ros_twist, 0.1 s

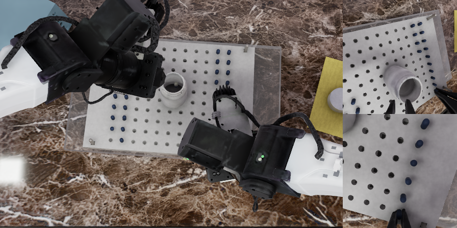R 170 -89 49, 32 10 -94, 18 -98 -4, 5. L 273 28 128, 17 -48 -86, -34 -85 40, 13. Camera 0 -4 875, 27 1 -96, 0 -100 -1

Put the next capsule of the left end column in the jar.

right_twist: {linear: {x: 0.012, y: 0.080, z: 0.284}, angular: {x: 0.89, y: -0.20, z: 0.15}}
right_gripper: {position: 0.002}
left_twist: {linear: {x: -0.123, y: 0.179, z: -0.029}, angular: {x: 0.45, y: -0.37, z: 0.18}}
left_gripper: {position: 0.013}
